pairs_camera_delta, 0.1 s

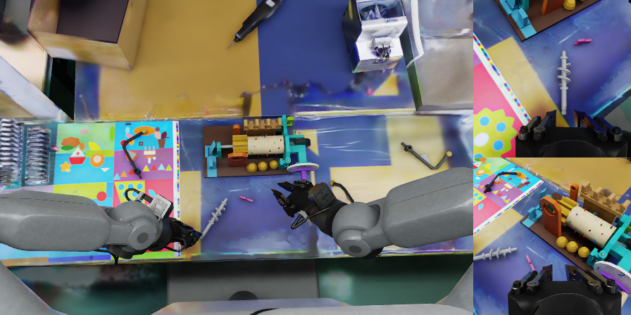R 103 78 1046, -43 -18 88, 71 -67 21, 23. L -106 192 1052, 34 17 92, 82 43 -38, 29. Camera 1135, 0 -26 -96

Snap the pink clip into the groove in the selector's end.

R: position x=-2 y=+18 z=+10 rotation rx=+0.9 ry=-2.6 rz=-7.6 grip=+1 | L: position x=+0 y=+0 z=+0 grip=+1
